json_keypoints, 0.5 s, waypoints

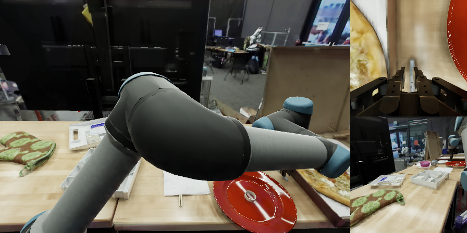R 623 -495 34, 8 -19 -98, -41 89 -21, 16. Camera 15 -242 518, 83 29 -47, 34 -94 3
{"arm": {"points": [613.1, -471.8, 151.1, 629.9, -510.5, 37.4, 615.2, -478.7, 30.0]}}

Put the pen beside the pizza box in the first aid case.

{"arm": {"points": [611.7, -468.3, 149.2, 628.8, -507.2, 35.6, 614.2, -475.3, 28.1]}}
